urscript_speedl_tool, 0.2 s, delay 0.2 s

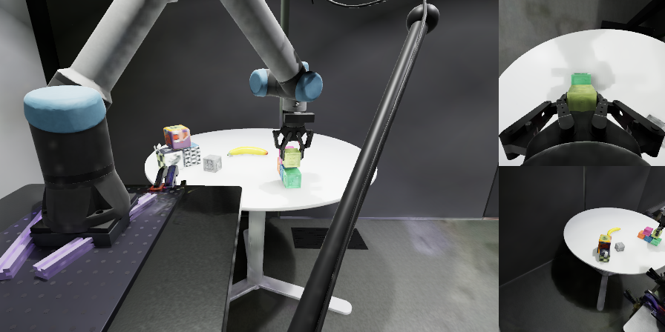R 145 331 964, 0 100 -1, -100 0 -8, 50. Camera 436, 0 36 93, 100 0 0

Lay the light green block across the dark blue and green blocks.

speedl(in_tool([0.001, 0.001, -0.002, 0.00, 0.00, 0.00]), a=5)
rq_move(223)
